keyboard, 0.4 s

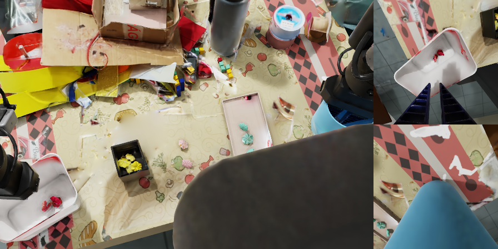R 319 771 306, -1 100 0, 93 1 -38, 17. L -292 680 128, 0 100 0, 100 0 -4, 18. Camera 836, 0 93 36, 100 0 0

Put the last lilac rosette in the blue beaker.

R> d1 r1 s1 z13
